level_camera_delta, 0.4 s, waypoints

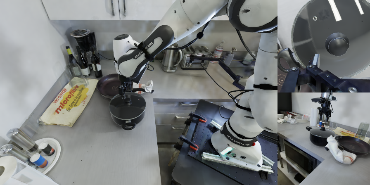R -75 546 581, 0 100 0, -33 0 -94, 89. Camera 760, 0 68 73, 100 0 0

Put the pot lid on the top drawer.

R501563503500500500500
